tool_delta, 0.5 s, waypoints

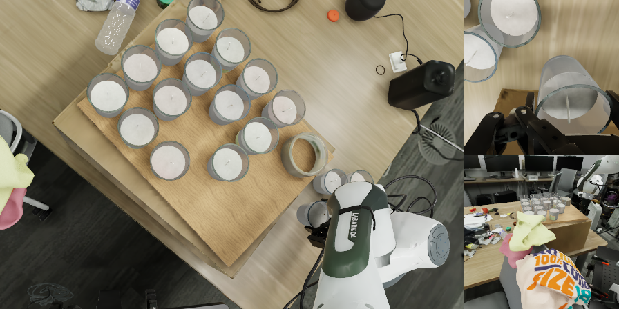R 463 967 -14, -18 97 15, -60 1 -80, 67. Camera 1114, 25 96 12, 97 -26 0

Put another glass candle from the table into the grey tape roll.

R418488290513504564459
